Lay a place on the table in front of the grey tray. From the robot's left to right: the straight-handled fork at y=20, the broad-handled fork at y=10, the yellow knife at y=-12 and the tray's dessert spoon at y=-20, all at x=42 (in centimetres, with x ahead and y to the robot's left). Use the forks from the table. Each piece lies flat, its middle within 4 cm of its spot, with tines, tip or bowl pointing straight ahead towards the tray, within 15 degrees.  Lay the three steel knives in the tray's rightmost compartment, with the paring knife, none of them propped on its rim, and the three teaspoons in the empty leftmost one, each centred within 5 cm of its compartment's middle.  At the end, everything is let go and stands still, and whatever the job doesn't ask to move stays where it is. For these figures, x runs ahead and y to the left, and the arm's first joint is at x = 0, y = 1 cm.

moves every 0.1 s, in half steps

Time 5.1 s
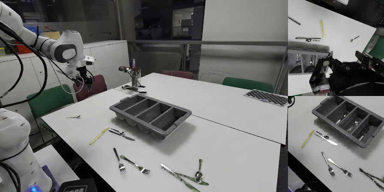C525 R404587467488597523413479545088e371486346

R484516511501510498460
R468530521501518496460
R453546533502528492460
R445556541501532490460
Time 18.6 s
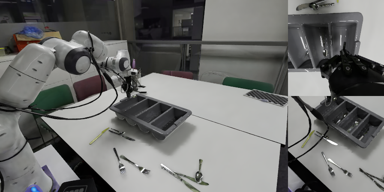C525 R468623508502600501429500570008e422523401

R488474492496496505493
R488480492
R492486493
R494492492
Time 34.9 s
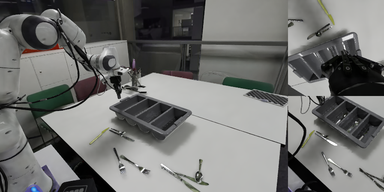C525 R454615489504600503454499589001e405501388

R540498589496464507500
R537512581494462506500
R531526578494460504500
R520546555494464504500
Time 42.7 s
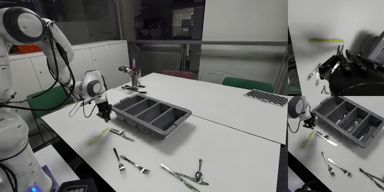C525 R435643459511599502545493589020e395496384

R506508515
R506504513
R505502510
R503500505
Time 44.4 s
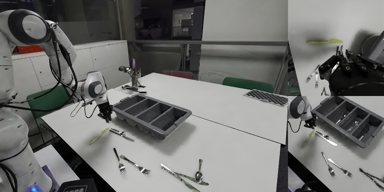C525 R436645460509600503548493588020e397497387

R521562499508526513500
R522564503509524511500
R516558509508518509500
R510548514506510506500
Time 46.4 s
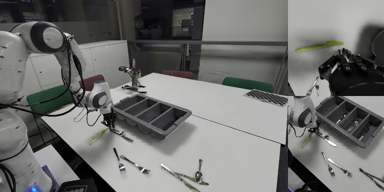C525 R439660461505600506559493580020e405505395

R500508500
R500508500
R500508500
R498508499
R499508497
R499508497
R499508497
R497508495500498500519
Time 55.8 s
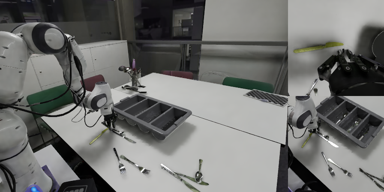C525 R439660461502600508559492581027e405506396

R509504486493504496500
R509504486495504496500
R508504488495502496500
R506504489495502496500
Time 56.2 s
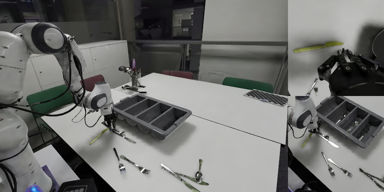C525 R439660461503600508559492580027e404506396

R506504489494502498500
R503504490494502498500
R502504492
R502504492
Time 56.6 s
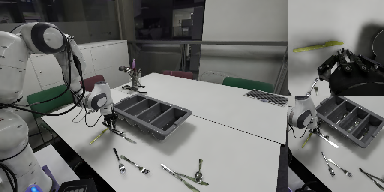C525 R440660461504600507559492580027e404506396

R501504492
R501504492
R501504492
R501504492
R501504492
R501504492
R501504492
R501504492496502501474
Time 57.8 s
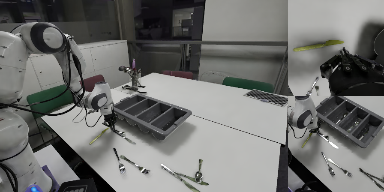C525 R440661460504600506560493580008e403506397

R496496499498500499493
R496496499498500499493
R496496499
R496496499
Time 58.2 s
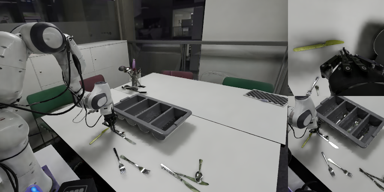C525 R440661460505600506560492580008e403506397

R496496499
R496496499
R496496499
R496496499
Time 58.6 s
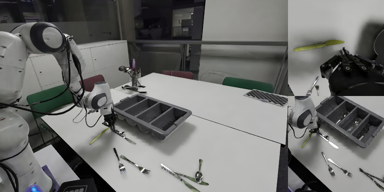C525 R440661459505600505560493580008e403506397

R498496499
R497496501
R499496502
R499496502
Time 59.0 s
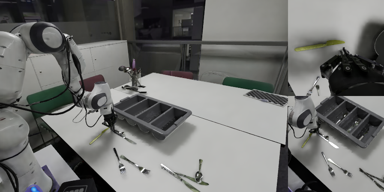C525 R440660459505600505560493580008e403506397

R499496504
R499496504
R499496502
R501496503
R501496503
R501496503
R501496503
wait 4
R496466501501498503493
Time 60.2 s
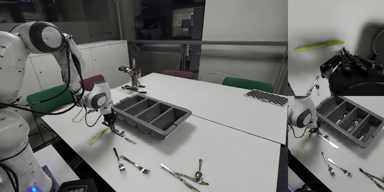C525 R440660460505600505560493580008e402505396

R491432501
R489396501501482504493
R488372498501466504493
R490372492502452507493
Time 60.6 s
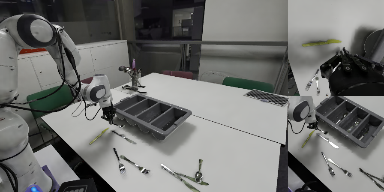C525 R439647462504600505552494585005e399499389

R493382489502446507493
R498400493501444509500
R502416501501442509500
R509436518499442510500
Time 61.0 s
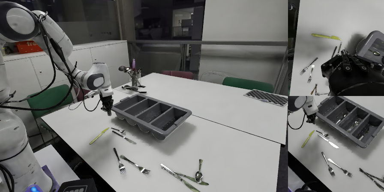C525 R439631460500600505528495596001e394493378

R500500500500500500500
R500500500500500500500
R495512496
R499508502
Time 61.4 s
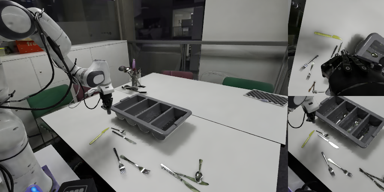C525 R439629460499600504525497597001e393492377

R501506504
R502504507
R502504507
R516514489499508496534
R531526470499518491534
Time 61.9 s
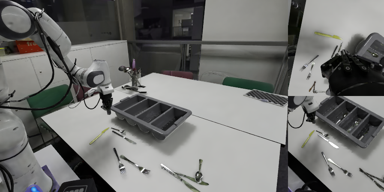C525 R439629459500600503527497596008e393492377

R548536450495528488532
R558544439496532486522
R561546436494536485512
R560548438494536485500
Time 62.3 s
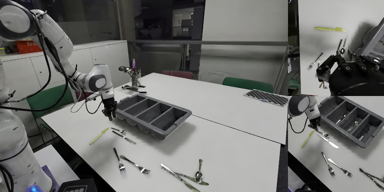C525 R447634449507600498542499591035e394492376

R543538459497526491500
R538536468498524493500
R534532473498522493500
R534532473496520492500
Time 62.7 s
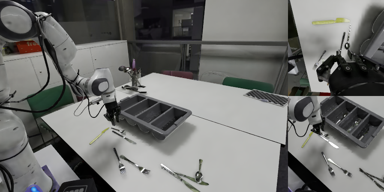C525 R452638442510599494553500585035e397493377

R528528480498516493500
R524528485498514493500
R520524490499512496500
R520522492499510496500
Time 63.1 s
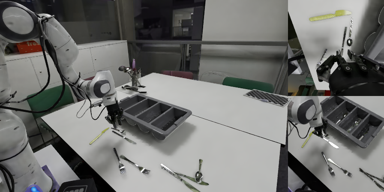C525 R455640438512599491559500581035e398494378

R519522494499508496500
R519520494499508496500
R519520494499508496500
R519520494501508496500
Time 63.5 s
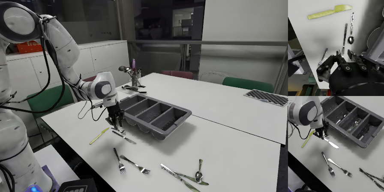C525 R457641435513599489563500578035e398494379

R518518497501506496500
R514516502
R509514505
R508512509
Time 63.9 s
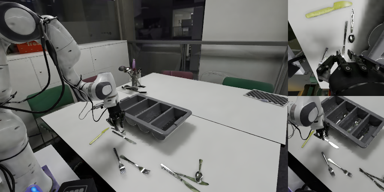C525 R458642434514598489565500576035e399494379

R508512509
R508512509
R506512506
R507508504
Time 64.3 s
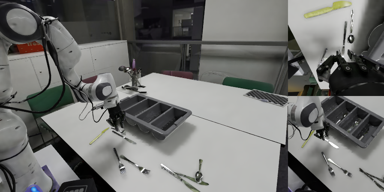C525 R458643435514598489564499576035e399495380

R505504504
R505500504
R505498504
R503498503
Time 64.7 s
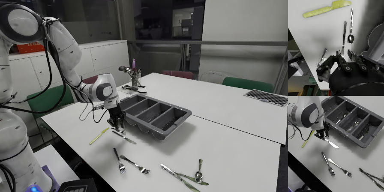C525 R459644435514598490564499576035e400495381

hold
hold
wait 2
R499524504
R499546508
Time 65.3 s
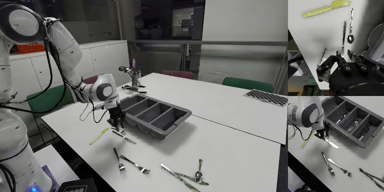C525 R459645436514598489564499577035e400496382

R501544509
R503552511
R503550509
R505548510
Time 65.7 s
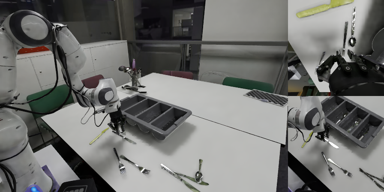C525 R458652436514598489564499577035e403499386

R503542509
R504528508
R504522506
R504518506
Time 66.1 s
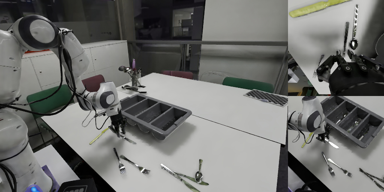C525 R458657437514598489564500577035e405502390

R503518503
R501520503
R501520503
R501520503
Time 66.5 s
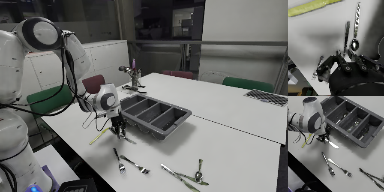C525 R459659437514598489564500577035e406504392

R501514504
R501508504
R501504504
hold
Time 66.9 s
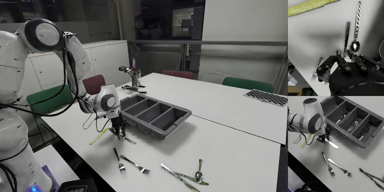C525 R459661437514598489564500577035e406505393

hold
hold
hold
hold
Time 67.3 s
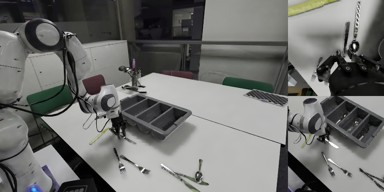C525 R459661438514598489564499577035e406505393

hold
R501502498499498502466
R501502498499498502466
R499502497499498502468
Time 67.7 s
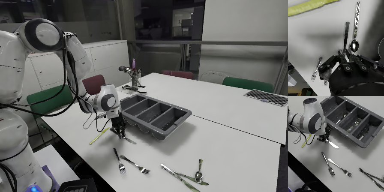C525 R459660438514598490564499577017e406505393

R497498497499498502478
R497498495499498502489
R497498495499498502492
R499464496499498502492
R499430496499496502492
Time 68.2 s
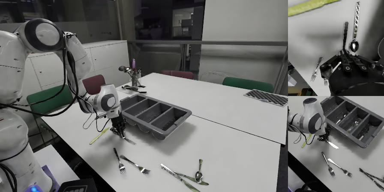C525 R459660438515598490564498577009e406504392

R505384497501482503492
R511346493501470504492
R512332489499458508492
R508332482501452511492
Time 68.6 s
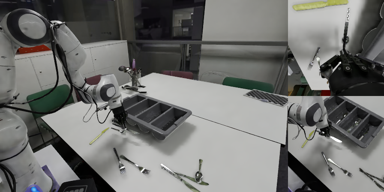C525 R464643441517598493553497585009e402497383

R511350478501448511492
R514366477500444513492
R523392480498444512492
R537410485498442512492
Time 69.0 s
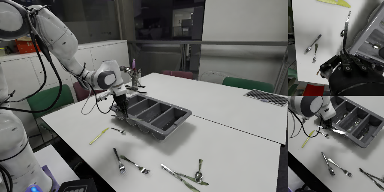C525 R470625440515599498529497596009e396491373

R552434494498444512492
R565450500498446512492
R574470505498448512492
R581486510498450512492
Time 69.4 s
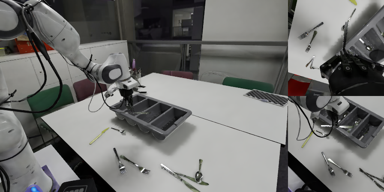C525 R481617440513599502504498600009e398491371

R584500513496452513492
R587508516496454513492
R588510520498456514492
R589510523498456514492
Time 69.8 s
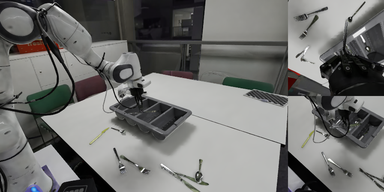C525 R494619441511599502482500598009e406496376

R589508523498456514492
R589506525499454515492
R588504527499454515492
R588504527500454513492
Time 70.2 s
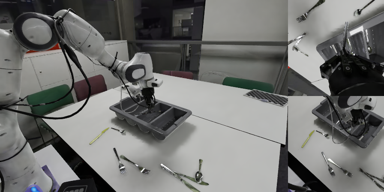C525 R509620442508600501462502593009e415502380

R588504527500456513492
R587504529502456513492
R589504529501456515492
R591504530501454515492
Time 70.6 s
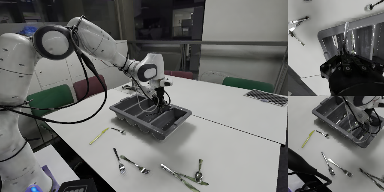C525 R522622443505600500444503583009e425511384

R589510529502456513492
R585520530502458513492
R563544527503468511492
R541564522503478509492
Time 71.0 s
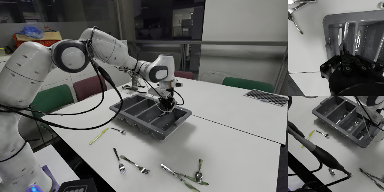C525 R533627445503600499431503573009e434523387

R522578518504486508492
R508576515504490508492
R506550515506492506492
R508538515507494504492
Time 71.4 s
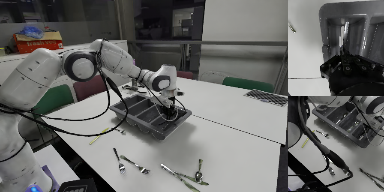C525 R534641446500600497429502571009e438531389

R508528515508494502492
R508524515508494502492
R506522513508494502492
R505516512508494502492
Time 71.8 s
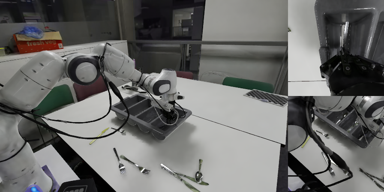C525 R535646446500600497429502571009e440534390

R505510512508494502492
R505506512508494502492
R505504512508494502492
R505506512508494502492
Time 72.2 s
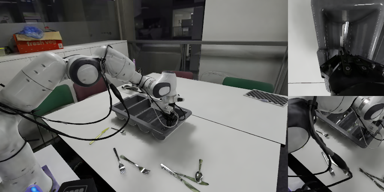C525 R535650446501600497429502570009e440536390

R505506512508494502492
R505502512508496502492
R505496512508496502492
R502490513507496504492
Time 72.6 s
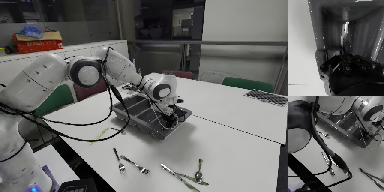C525 R535652446501600498429502570009e441537390

R503488511507496504492
R503486511507496504492
R501488509507496504492
R498492506505498504492
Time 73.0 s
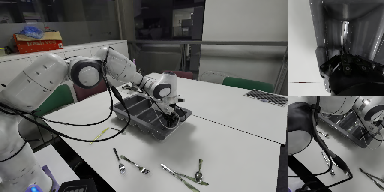C525 R536650447501600500428500569009e441537390

R495496503
R494500500
R492500499
R494500500
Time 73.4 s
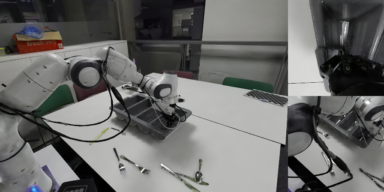C525 R535650447499600501428499569009e441537389

hold
hold
hold
hold
R501498498500500500514
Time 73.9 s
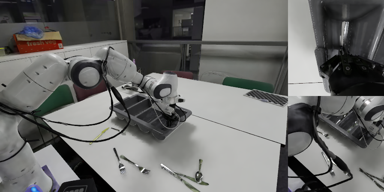C525 R535650447499600501428499569009e441537389

R501500498500500500512
R501498498500500500512
R501498498
R501466498
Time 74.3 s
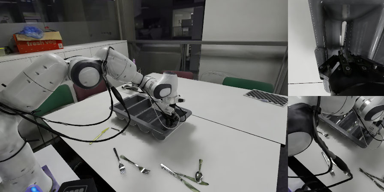C525 R535650448499600501428499569021e441537389

R501434498
R496392499
R490362497
R465380497500506500500
